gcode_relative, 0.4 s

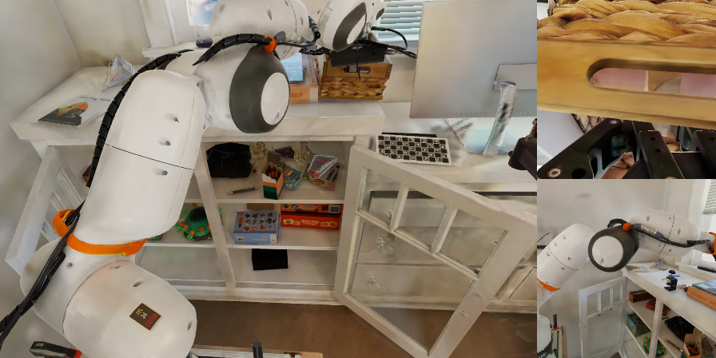R 805 -384 464, 54 -12 -83, 8 99 -10, 23. Camera -186 -253 853, 76 12 -64, 10 -99 -7

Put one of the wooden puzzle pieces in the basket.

G91 G1 X5.2 Y-1.3 Z-17.4 A0.0 B0.1 C-0.2 S0.0
